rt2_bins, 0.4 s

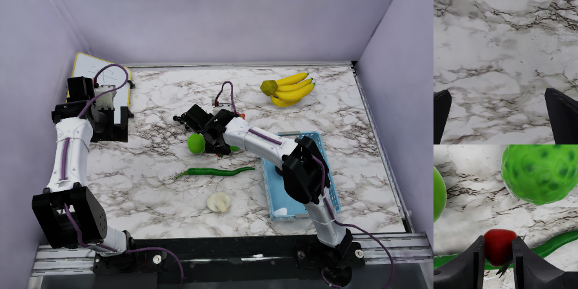R 336 21 76, 46 -11 -88, -15 -99 5, 25. L 333 355 173, 45 -2 -89, -3 -100 1, 89. Camera -145 47 964, 49 -2 -87, -3 -100 0

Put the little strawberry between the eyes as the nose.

0 128 128 112 129 128 127 255 128 128 128 128 128 128 0
